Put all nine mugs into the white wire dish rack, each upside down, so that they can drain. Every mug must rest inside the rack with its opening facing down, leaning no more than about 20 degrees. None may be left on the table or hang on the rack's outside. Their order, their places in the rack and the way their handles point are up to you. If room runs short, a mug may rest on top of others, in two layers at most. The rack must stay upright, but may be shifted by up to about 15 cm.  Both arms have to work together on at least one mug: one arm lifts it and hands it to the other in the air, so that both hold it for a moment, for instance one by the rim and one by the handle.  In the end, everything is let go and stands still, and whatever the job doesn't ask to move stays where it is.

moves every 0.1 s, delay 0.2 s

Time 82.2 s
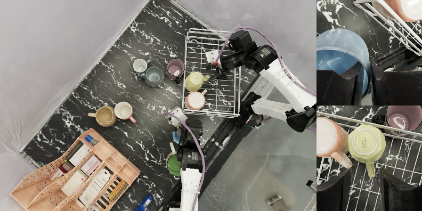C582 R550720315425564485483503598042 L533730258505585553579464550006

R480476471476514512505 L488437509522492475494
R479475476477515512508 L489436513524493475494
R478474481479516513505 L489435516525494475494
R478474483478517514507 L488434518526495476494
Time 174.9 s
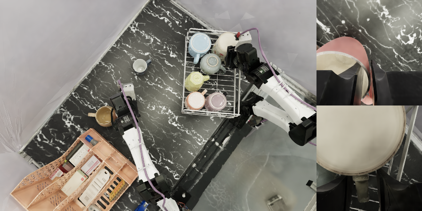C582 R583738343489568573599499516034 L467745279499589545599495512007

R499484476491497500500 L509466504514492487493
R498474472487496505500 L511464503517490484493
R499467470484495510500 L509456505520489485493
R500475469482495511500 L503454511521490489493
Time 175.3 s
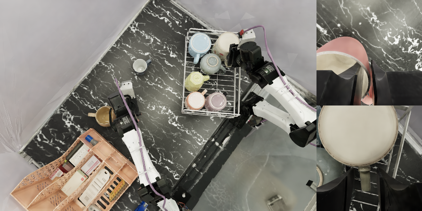C582 R582730342488567573599500517034 L470738280504587549598486515008

R493482464478494513507 L505452515523490488493
R483487458474492515507 L508454514523490486493
R471487454471489518511 L511454512523489483493
R465488453470489520507 L511451511524488483493
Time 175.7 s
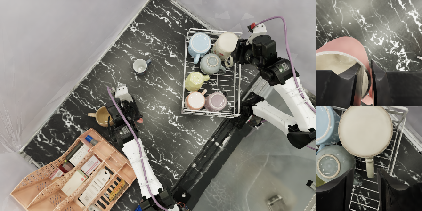C582 R582716339479569570598511518039 L473730279508579561593472524008

R461492451468489520511 L510447512526488483493
R460493449467489520507 L510445513527488483493
R459491450467489520511 L509444513528489482493
R457489450468489520507 L508444514528489482493
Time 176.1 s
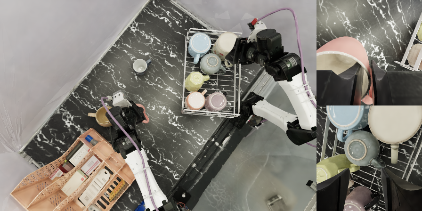C582 R573709333463574556593531521051 L478724278511569571583455532008

R457487450468489519505 L507443512528489482493
R458485450468489519500 L507442511528489483493
R458482453468489520500 L507440510528490483493
R458480456469489520500 L507438509529491483493
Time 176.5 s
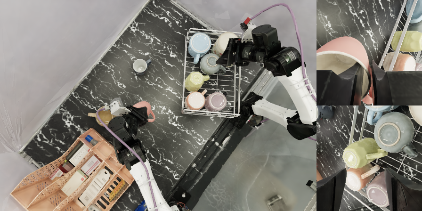C582 R562705325446576537584550520060 L482716278510555583569436534008

R469484463475491515500 L504446510524494488493
R468481464475490515500 L503447509525493489493
R466477465476490517500 L503447508525492488493
R461472463473488518500 L507446505527491486493
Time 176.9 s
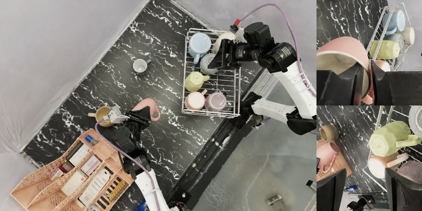C582 R552702318434573520575564515060 L484709277507542590554422532008

R460471461471487519500 L507441503528490485493
R462468461470486518500 L507436502530490485493
R463467460470486518500 L507434500531491484493
R465464460470485518500 L505436497530492485493
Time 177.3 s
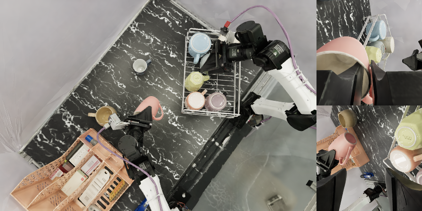C582 R543697312425566505566575508060 L486704277503530595539412526008

R466463461470484517500 L504439495529492485493
R468464463470484515500 L503443496526494488493
R471468467471484513500 L502448497524495491493
R479473472476487510500 L500453498521497495493
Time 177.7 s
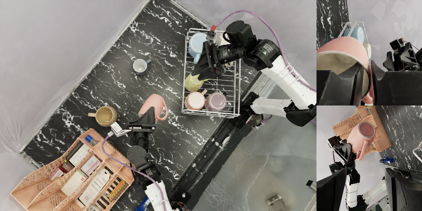C582 R530690304416551483553585495060 L490696275497512599519403513008

R484479474480488507500 L498459499517497499493
R487486475482490504500 L498463500515498501493
R488493475484490502500 L498465500513499503493
R490498477485490500500 L499467500513499503493
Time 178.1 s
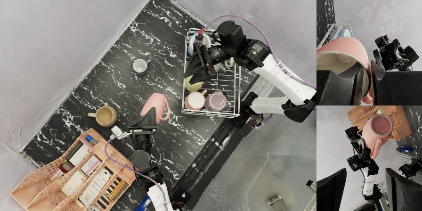C582 R522684300413539470545588485060 L490692274494505600510401505008

R494501480486491499500 L500468500512499504493
R496504481487492497500 L500469500512500504493
R498505481489493497500 L500473500510500504493
R498506480490493497500 L500478500508500503493
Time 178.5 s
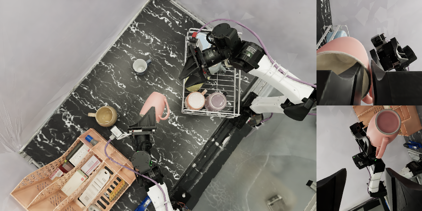C582 R518682297413535466543589482060 L490689274494501600510401502008

R498507481491493496500 L500483500506500502493
R499508484492494496500 L500487500504500502493
R501507487493495496500 L500491500
R502507490493495496500 L499493500
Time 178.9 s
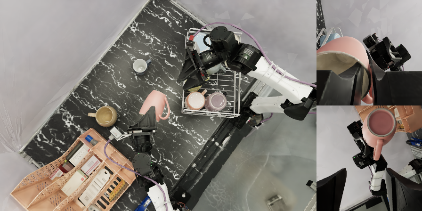C582 R516682294413534463543588480060 L490685274494495600512401496008

R503508491493495496500 L499495500
R503508491493495496500 L499497500
R503508490493495496500
R503508491493495496500 L500503500
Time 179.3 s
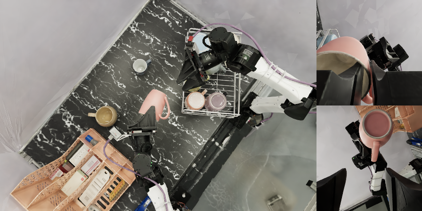C582 R516681293413533463543588480060 L490683274494493600513401494008

R504506491494496497500 L500503500
R504503493496497498500 L500503500
R504501495497498498500 L500503500
R503499496 L499503500
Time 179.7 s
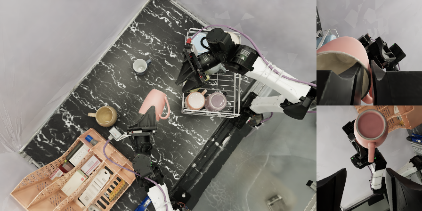C582 R515684292415534460545586477060 L490682274494492600513401493008

R502498498 L499503500
R501498499 L500503500
R500497500 L500503501
R500497501 L500503501
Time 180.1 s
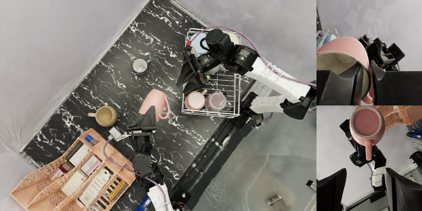C582 R516684291416534457547585476060 L490682274494492600513401493008

R500497501 L500503500
R500497501 L500502500
R500497501
R500497501
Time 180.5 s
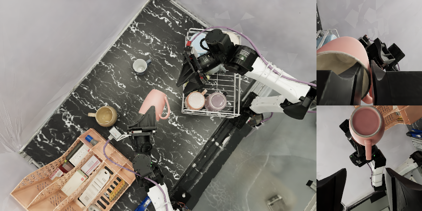C582 R516684291417535457548584476060 L490683274494493600513401494008

R500497501
R500497501
R500497501
R500498501
hold
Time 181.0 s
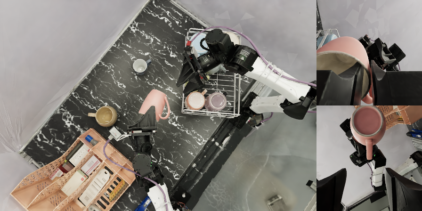C582 R516684291417535457547585476060 L490683274494493600513401494008

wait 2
R495501497502500502500
R490501493503500503500
R481504485503500503500
R475507479503501504500
R471511476502502503500
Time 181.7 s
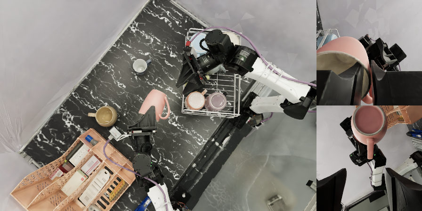C582 R515683289417534456546586478060 L490683274494493600513401494008

R471514478501503502500
R474511484501504501500
R476511489501504501500
R478513493500504500500
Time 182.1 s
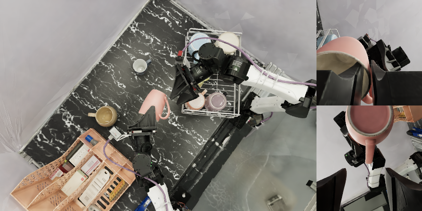C582 R510684279417532454544588481060 L490683274494493600513401494008

R480515494500504499500
R483515495499503498500
R485515496499503498500
R487514499499503498500
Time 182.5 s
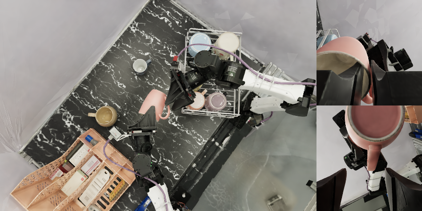C582 R506684274417531454543588482060 L490683274494493600513401494008

R487514499500503498500
R487514498
R487514496
R488512497499502499500
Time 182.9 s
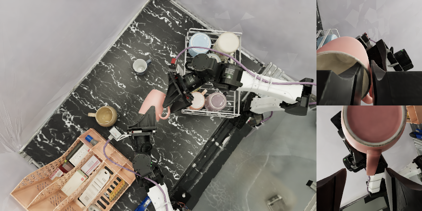C582 R504685272417532454544588481060 L490683274494493600513401494008

R489511500499502499485
R491511503500502500485
R492511503500502499489
R492510503
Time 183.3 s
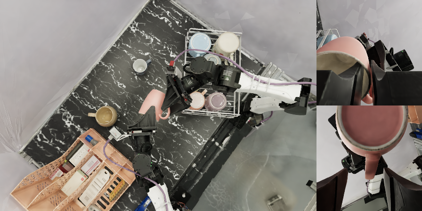C582 R503685271417532454544588481051 L490683274494493600513401494008

R493511503
R493510503
R496508502500502499460
R498504500500501500460
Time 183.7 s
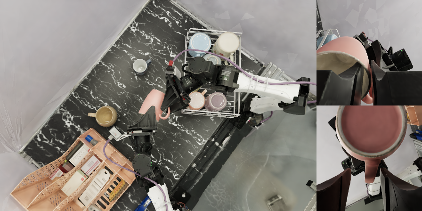C582 R501687271417532454544588481045 L490683274494493600513401494008

R500501500500501500469
R501499499501500501489
R501499499501500501489
R501499499501500501489
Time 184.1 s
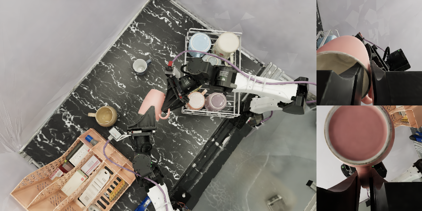C582 R501688272417533455545587479012 L490683274493493600513401494007

R501499499
R501499499
R501499499
hold
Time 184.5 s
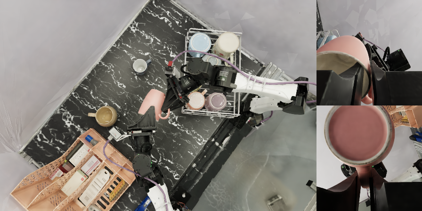C582 R501688272417532455545587479012 L490683274493493600513401494007

R501499499
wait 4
R501499499 L500502501500500499526
R501499498500499500490 L500503501499501499526
R507501505500497499490 L497505495498502499522
R513498513499496499490 L494512490496503499500
R522493521504494502490 L492515479495503499500
R529487527508494504490 L487518470493502498500
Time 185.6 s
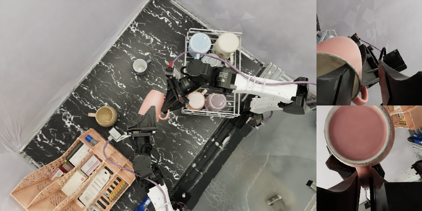C582 R501690271417534456545587481012 L490681274494491599512401492032

R535489528515494505490 L474520473487499503500
R539489524520492506490 L465521483482497508500
R541486515524489508490 L463534497474498509500
R541482510525486510490 L464546506469499509500
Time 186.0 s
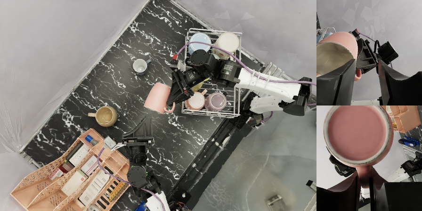C582 R505692278418537457546588487012 L487679266496491599513401491032

R541480508526485512490 L464560511464499507500
R541481508526485512490 L462570512461498505500
R541484508526485511490 L461573510460498505500
R540485508525485510490 L460572507461497506500
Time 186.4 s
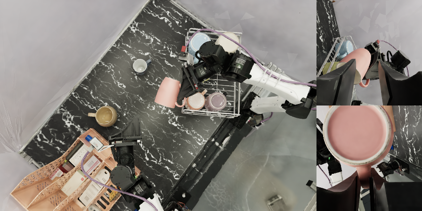C582 R517694285420546462544588516012 L475677266491505599528404507032

R540485507525485510490 L461571503461498506506
R539486508526485509490 L463571500461498506506
R539487508526485509490 L464571498460499506506
R539487509526486508490 L465571495460500506500
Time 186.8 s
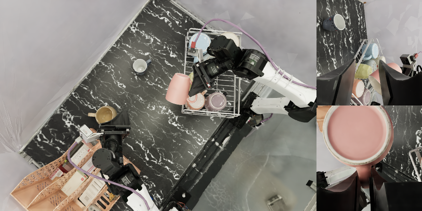C582 R528694289422552467537583543012 L464685271486529595537412532035

R538489509526486508490 L467571493460501506500
R538489509526487507490 L468572490460501506500
R537490509526486507490 L471574487460502505500
R537490509526487506490 L473575486460502505500
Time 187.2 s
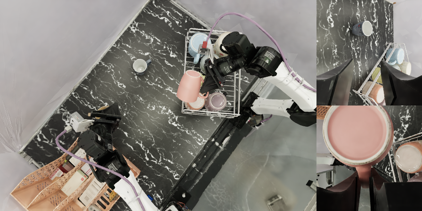C582 R537694292423556471528572564012 L454692275481546587544425550039

R535490508525487506490 L477578489461503505500
R534490506524487506490 L480580491462504504500
R525490503517489505490 L489571488467504501500
R522490502516490505490 L495572489471504499500
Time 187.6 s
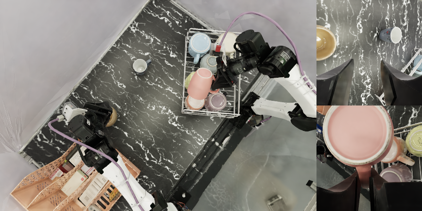C582 R549694296424561479516550585012 L441704278473565571551447568039

R521490502515490505490 L498573489474504497500
R520490503514491505490 L497567491478504497500
R523490503517491506490 L499563493482503496500
R524490502519489506490 L503561492484503494500
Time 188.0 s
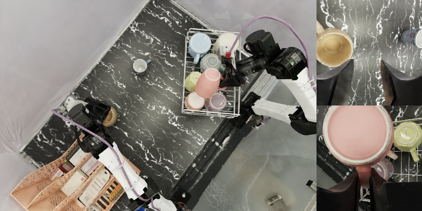C582 R556695298425564483507534594012 L437716280472575560554461574039

R525494501520488506490 L506549490487502495500
R525497499520487505490 L507543490488502495500
R522500499520486505490 L507539489488502495500
R520502498519486505490 L508530489490503496500
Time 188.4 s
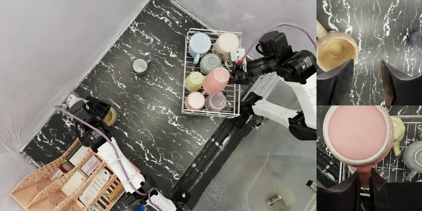C582 R564694301424565492499512599012 L435724281472578557554464576039

R515506499515487504490 L507528489490502496500
R510506498511489504490 L508529489490502496500
R504506497507491505490 L508525489490502496500
R501503496503493506490 L507522490491502496500
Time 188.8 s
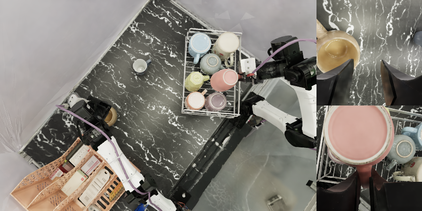C582 R571697304425567501490487599012 L435727280473579555554465576039

R498501496499495506490 L505516493494501496500
R495501495496497506490 L502512495496501497500
R493502494493498506490 L500506498
R493503495492499506490
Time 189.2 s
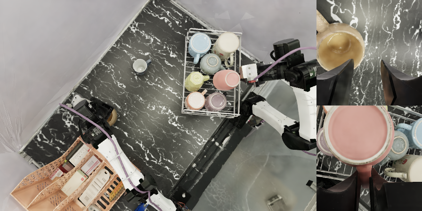C582 R574700305427568504484478596012 L437731278476583551555469577039

R493500496493499506490 L498497501
R493497497494500507490 L497495502
R493495497494500507490 L497494502
R493494497494501507490 L498494503
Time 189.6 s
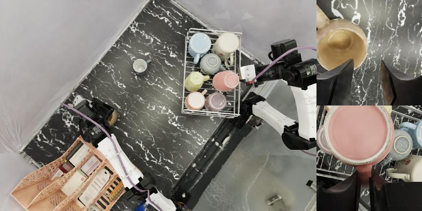C582 R575702305428569501482479596012 L438734277478585548555470578039

R492494496494500507490 L498495503
R492494496493501507490 L499497502
R492494496493501507490
R492494496493500507490
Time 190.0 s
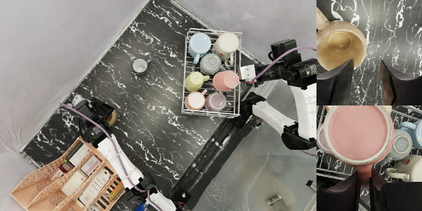C582 R575703305428569502482479596012 L437732278477584549555470578039

R492494495494500507490
R493494494495499506490
R495495494496499505490
R497496495497500503490
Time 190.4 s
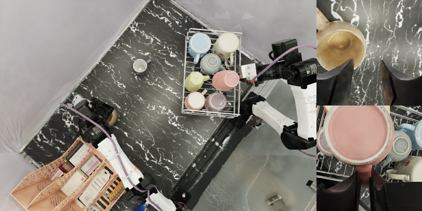C582 R574702306425567501483480596012 L437732278477584549555470578039

R499498496
R500499497
hold
hold
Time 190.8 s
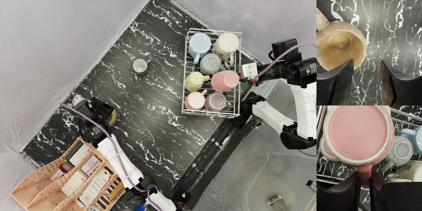C582 R573701305423564499484482597012 L437733278477584549555470578039

hold
hold
hold
R503504500498500498490
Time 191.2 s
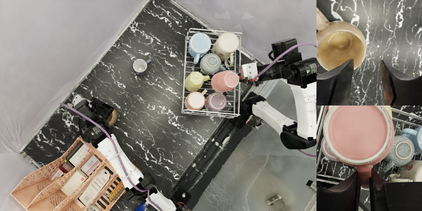C582 R573701304423564498484483597012 L437733278477584549555470578039

R507509500495500496490
R511517506493500494490
R515524512493500492490
R516531519496499491490
R516537520498498490490 L500498501501499501500
R515542518498498490490 L498508505
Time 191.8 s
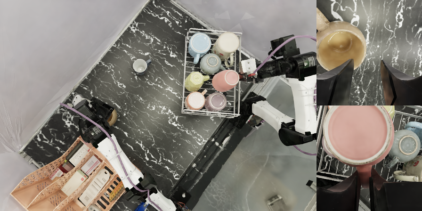C582 R575705307425566495486492599012 L437732278477584549555470578039

R515543518501498491490 L497517509
R514544516501498492490 L498531509
R513545515502499493490 L500544509498498498500
R511545512503498494490 L503549507497499498500
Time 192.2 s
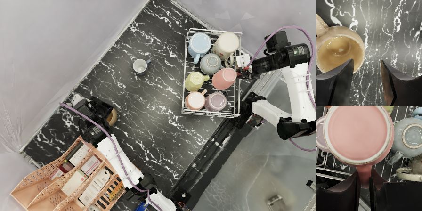C582 R577715311429569490486500599012 L436733280475582551555468577039

R510545509503498494490 L504545506
R509533508504498495490 L503530504
R508530506504498495490 L502519503
R507528505504498496490 L501511503
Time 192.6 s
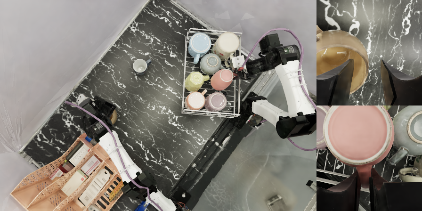C582 R578727313430571488486502599012 L437746281478584549554469578039

R507531502502499496490 L502512501
R508525501502499496490 L504511498
R507520501503499496490 L504508497
R507518500503499496490 L504505497
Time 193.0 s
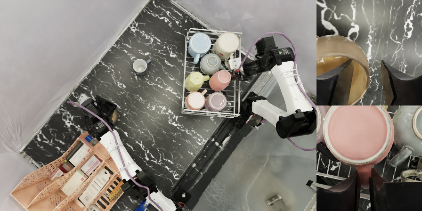C582 R578733314430571489486502599012 L437749283477583551554468577039

R507519499502499496490 L504504497
R507518497501499496490 L504505496
R507516498501499496490 L504503496
R506516497501499497490 L503499498
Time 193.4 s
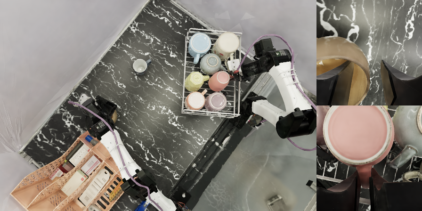C582 R578737314430571489486501599012 L437751283477583551554468578039

R506516496501499497490 L501496499
R506514496501499497490 L500494500
R506511497501499497490 L499494500
R505508498501499497490 L499493500
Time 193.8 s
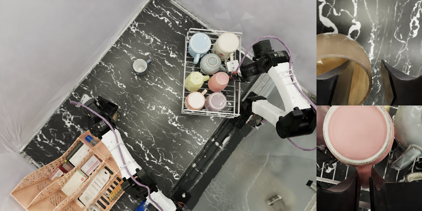C582 R578740313430571489486502599012 L438753282477584549554469578039

R506507497501499497490 L499493500
R506507497501499497490 L500493500
R506507496501499497490 L500494500
R505507497501499497490 L500494500
